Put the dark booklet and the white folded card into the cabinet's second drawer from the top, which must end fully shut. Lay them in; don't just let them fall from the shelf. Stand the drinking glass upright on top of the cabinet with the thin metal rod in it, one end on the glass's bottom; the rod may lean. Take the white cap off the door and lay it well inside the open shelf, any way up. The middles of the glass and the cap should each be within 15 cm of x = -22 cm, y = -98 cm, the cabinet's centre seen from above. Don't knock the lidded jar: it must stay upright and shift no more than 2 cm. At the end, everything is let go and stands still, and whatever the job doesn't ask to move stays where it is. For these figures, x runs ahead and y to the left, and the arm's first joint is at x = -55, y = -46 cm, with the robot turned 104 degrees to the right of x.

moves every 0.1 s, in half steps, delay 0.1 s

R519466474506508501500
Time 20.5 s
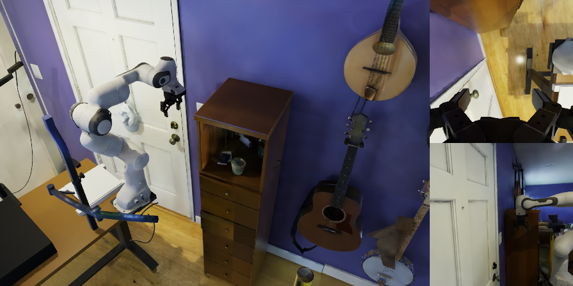C539 R437762634499600499435499424085e361705542

R539432450511516502500
R547412428515520503500
R542422431513518504500
R538430434513518504500
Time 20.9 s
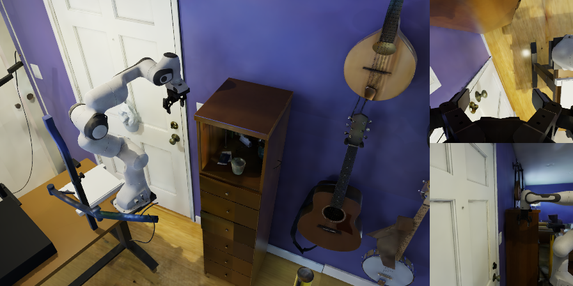C539 R445749623498600508426504433085e358707540

R537426430515518501500
R533424429516518501500
R529426429516518501500
R529428427515520501500
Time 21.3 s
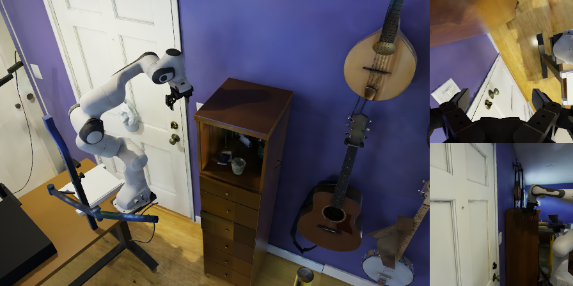C539 R453733608500598519417511445085e356708538

R528428425516520499500
R526432422516520499500
R527436417518520501500
R523452426515516501500
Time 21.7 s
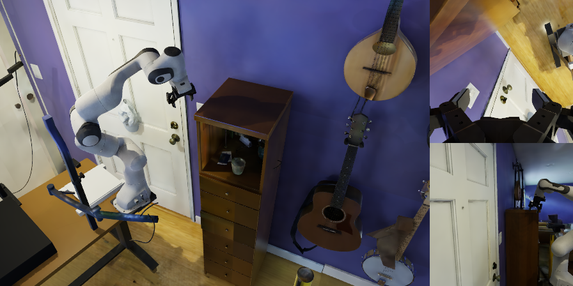C539 R459718591505595531410517461085e356709538

R523464439512514500500
R522472447510512500500
R514480467508508500500
R515486461508508500500
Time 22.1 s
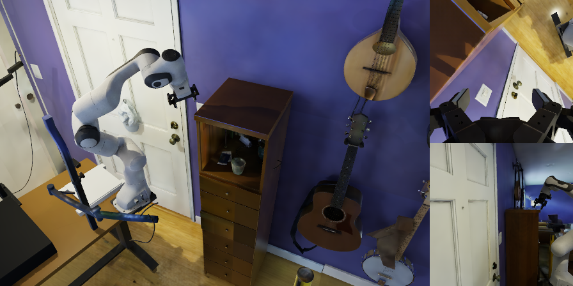C539 R463710578509592539406521472085e356709537

R521488451508514500500
R528484432512516500500
R514488459508508500500
R518498464506508501500
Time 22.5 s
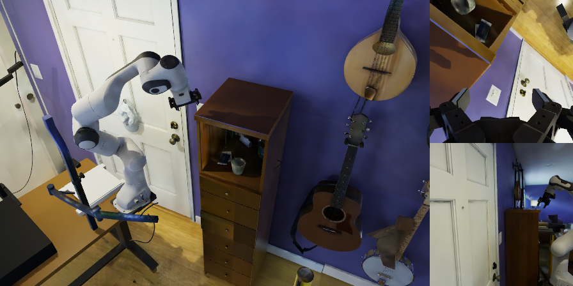C539 R467708567513589545404523483085e357709536

R526504454507512503500
R534506432513516502500
R519502460508508500500
R523512469507508503500
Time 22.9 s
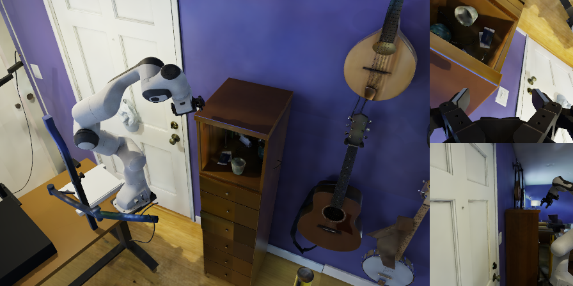C539 R472708557516586549403522492085e358709535

R531524461507512505500
R540532442511516504500
R522518465507508503500
R522522477507508503500
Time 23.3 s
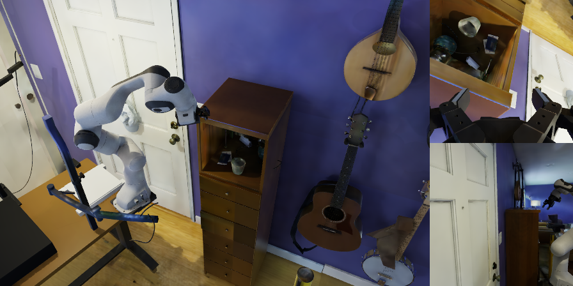C539 R477713548518583552402520502085e360708535

R533536471507512505500
R540550456509512506500
R523530473507506503500
R525526481507508503500
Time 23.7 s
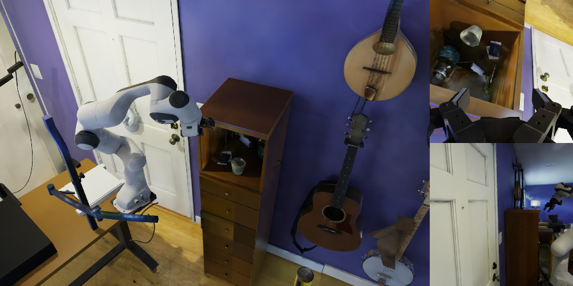C539 R483721541519581555402516510085e363708534

R528538476507512505500
R536558465509512506500
R526536479505506503500
R525532483504508501500
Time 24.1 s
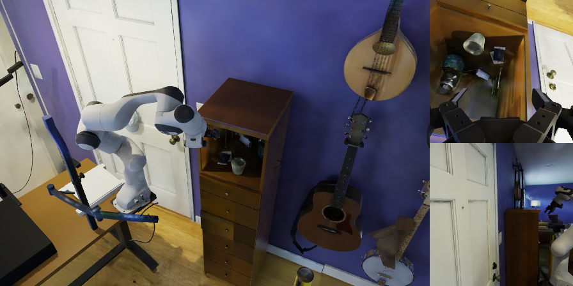C539 R489729536520579558402511518085e365707534

R528542478507512503500
R535562469509514504500
R523538481505506503500
R524532485505508503500
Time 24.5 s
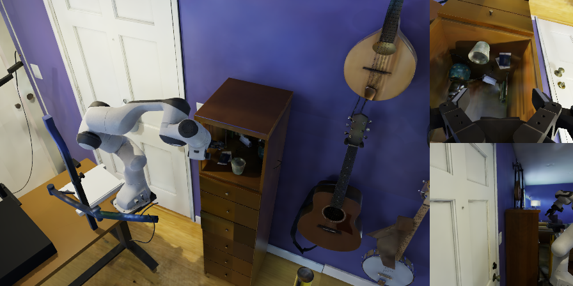C539 R494740531523577560404508527085e369707533

R526542479507512505500
R531560472507514503500
R523540483504508501500
R516528489502508502500
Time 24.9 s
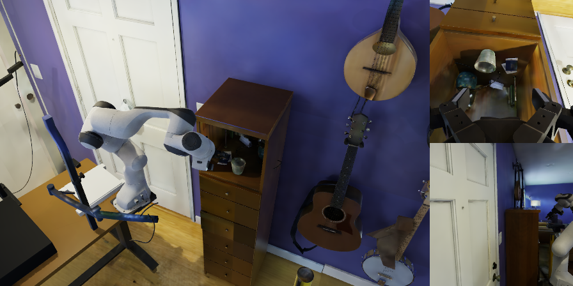C539 R499749527526575561406504535085e372706533

R516526487504508501500
R516530487504508501500
R512524490502506502500
R511518492
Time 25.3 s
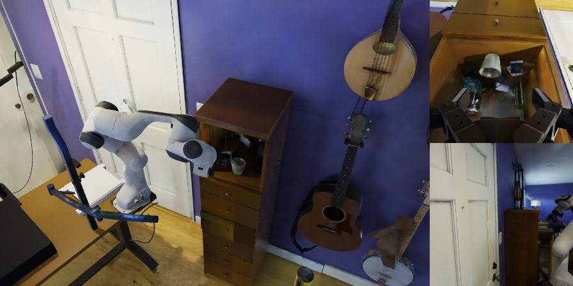C539 R501753524528574562408502539085e373706533

R509514494502504500500
R509514494
R507514493502504502500
R509512494
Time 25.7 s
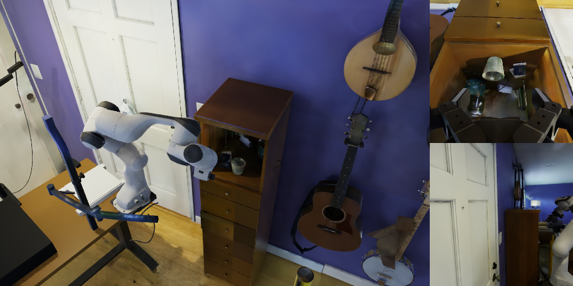C539 R503757523529573562409501542085e374706533

R509512494500504500500
R507508495
R502504498
hold
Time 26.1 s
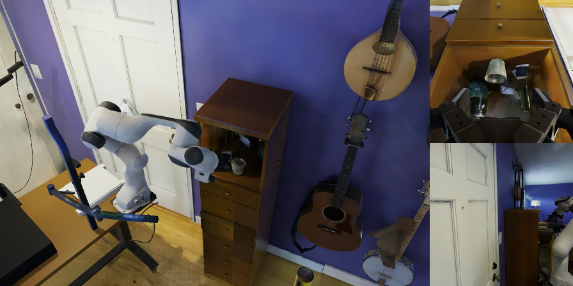C539 R504759522530573561410500543085e376706532

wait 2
R506528499
R512558498498500502500
R516576499
R516570499498498502500
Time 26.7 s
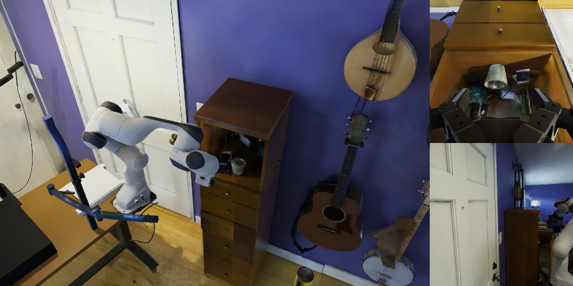C539 R505766522529574561410500543085e377706532

R509566496
R507570497498500502500
R510570500498500502489
R511570502496500503489
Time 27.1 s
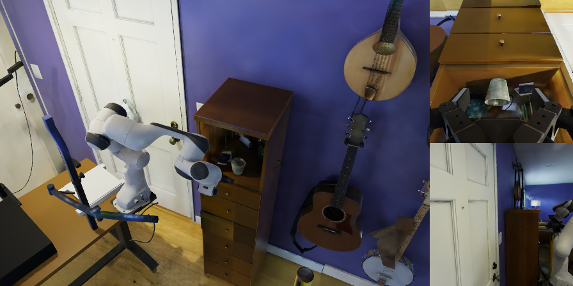C539 R507781522527574561410498543084e382707530

R508570498496500503492
R506572499496500503489
R506572501496500501489
R509570504496500501489
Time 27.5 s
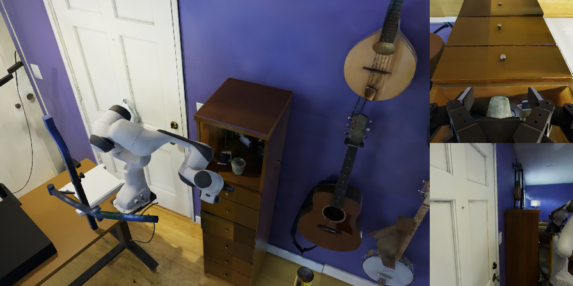C539 R508795522526576559410498543070e386708527

R507572505498500502486
R507572503498500502489
R507570503496500501492
R505570505496500501489
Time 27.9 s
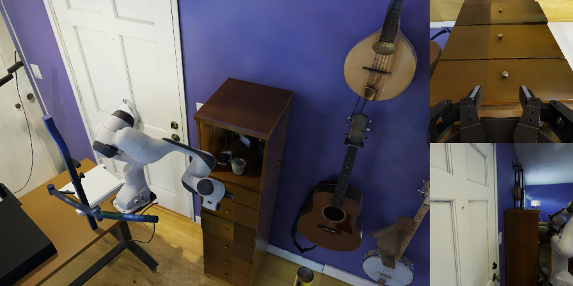C539 R509810524525578558410497543051e390712522

R507570507496500501489
R507572507496500501489
R507572505
R505570507
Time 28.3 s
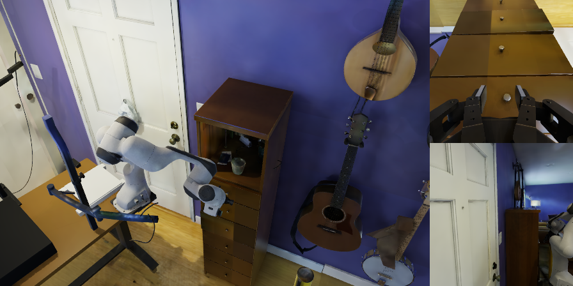C539 R510825525525579556410498543040e395716517

R507570507496500501500
R505572507
R506570511496502503500
R506570511496502501500
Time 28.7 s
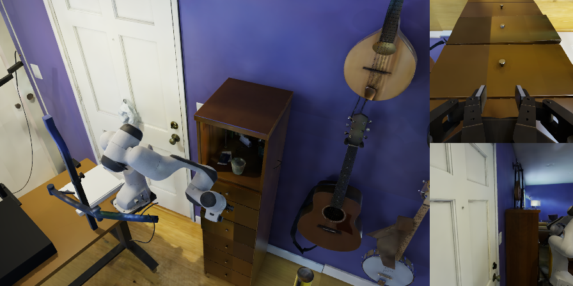C539 R511839527524580554410498543040e400722512

R507570513
R507568517
R507562517
R505536507498500500500
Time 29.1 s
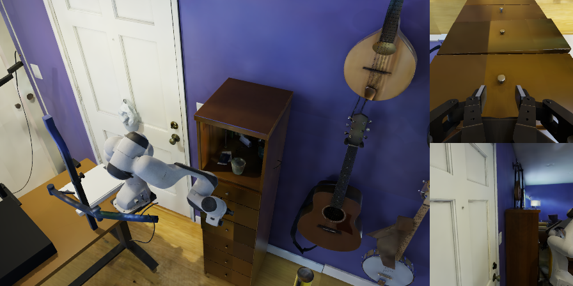C539 R512853531525581553410499544040e405729508

R506526511
R507524515
R508530519
R507526515498500498500
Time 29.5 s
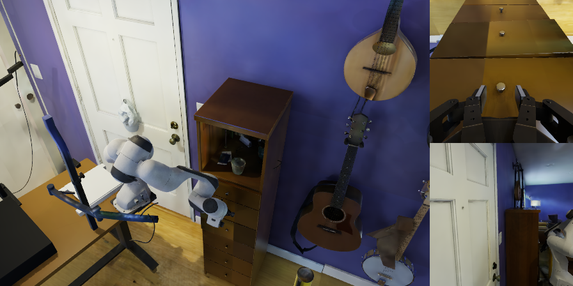C539 R513859534525581553410499544040e409733506

R505518507
R504514509
R504514509
R506512509
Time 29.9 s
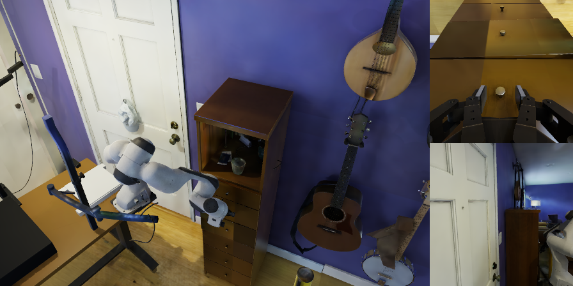C539 R514862536525582552410500544040e411735506

R506512509
R506512509
R503510506
R502506502
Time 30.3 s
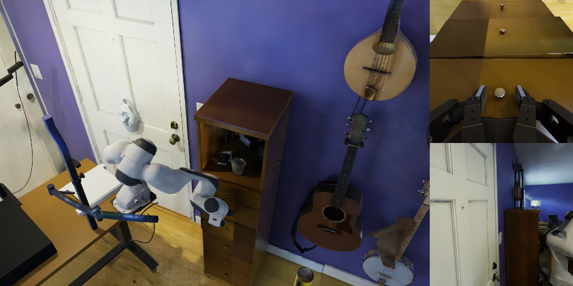C539 R515864538525582552410500544040e413736505

hold
hold
hold
hold
hold
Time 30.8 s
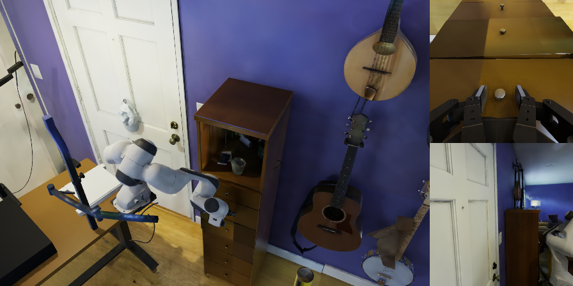C539 R515864538525582552410500544040e413736505

hold
hold
hold
R500500500500500500460
R500500500500500500460
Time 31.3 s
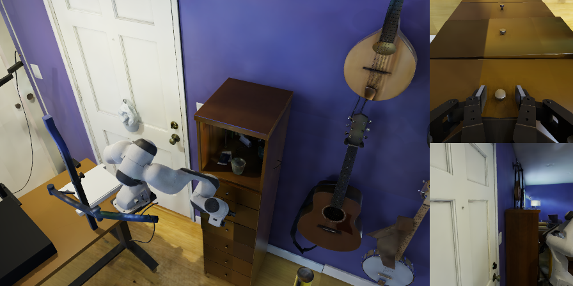C539 R515865538525582552410500544039e413737505

R500500500500500500463
R500500500500500500472
R500500500500500500482
R498500500500500500485
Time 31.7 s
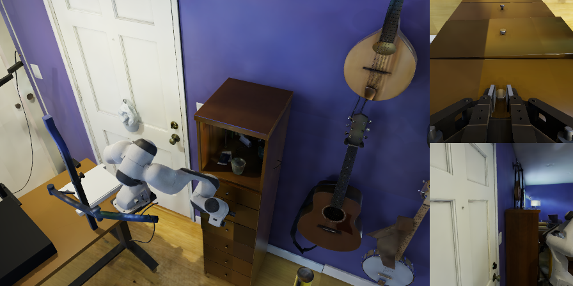C539 R515865538525582552410500544015e413737505

R498500500500500500485
R498500500500500500485
R488500482498498502490
R479502465496498503490
R468502439493498503490
R462502430491500504490
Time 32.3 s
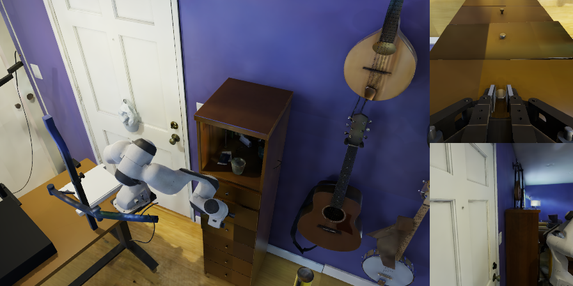C539 R513865534524583551410500543015e412736505

R464502429493500503490
R478502457
R477502455496498503490
R471502446493498503490
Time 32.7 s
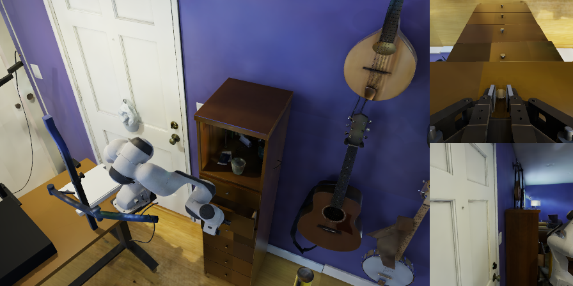C539 R507865522523585547410500544015e407734505

R464502428491500504490
R471502446494500503490
R477502454494500503490
R474502448494498503490
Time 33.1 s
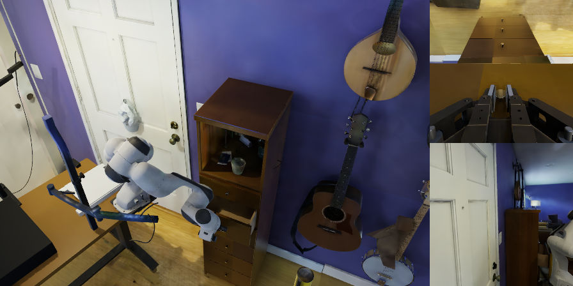C539 R502865511521587544410500544015e404732505

R464502428493500503490
R473502444494500503490
R477502455494500503490
R481502463494498503490
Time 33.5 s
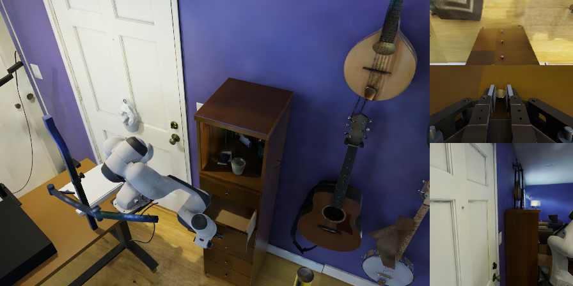C539 R497865500519589540410500544015e401731505

R476502450494498503490
R476502452494500501490
R483504467
R490504481
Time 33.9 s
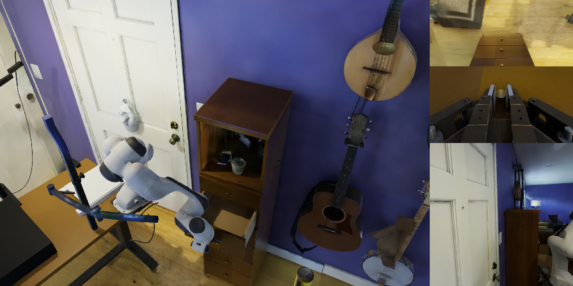C539 R493864492518591538410500543015e400731505

R490504481498500502490
R490504480
R490504481496500501490
R491504483
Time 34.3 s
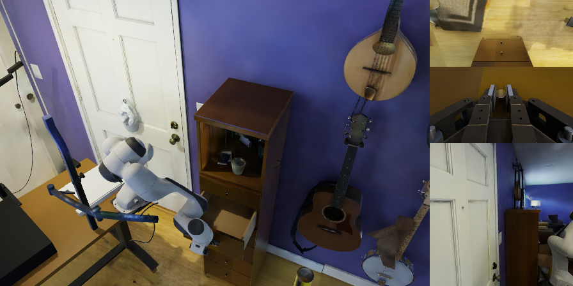C539 R491864489517591537410499543015e399731504

R491504483
R490504481
R493504483498500502490
R496504491
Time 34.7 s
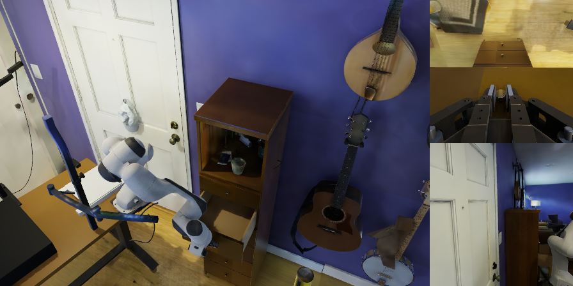C539 R490864486517592536410500544015e399731504

R497504496
hold
hold
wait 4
R500504498500500500525
